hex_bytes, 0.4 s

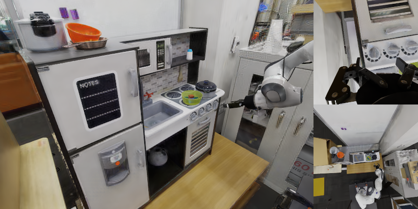R 402 497 879, -63 45 63, -76 -17 -63, 90. Camera 469, -2 48 88, 100 3 0

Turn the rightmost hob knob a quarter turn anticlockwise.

done
